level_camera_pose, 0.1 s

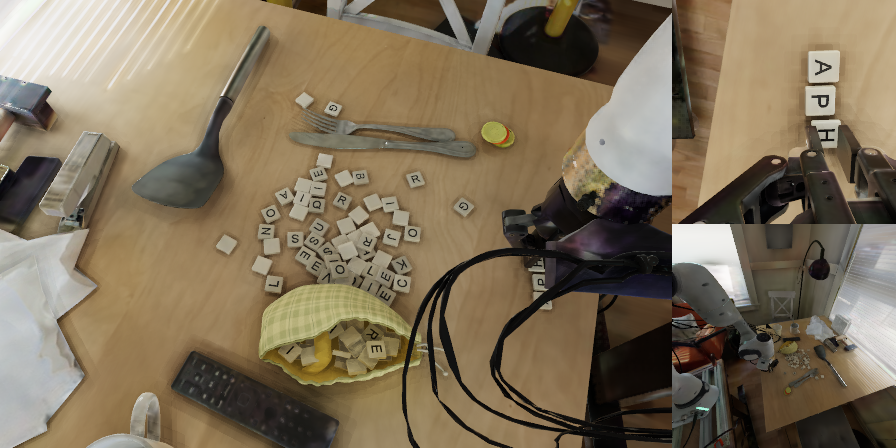R 234 522 222, 0 100 1, -100 0 8, 17. Camera 539, -1 89 45, 100 1 0
R558631305500600501400500508017

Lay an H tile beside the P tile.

R559631306500600501400500508000
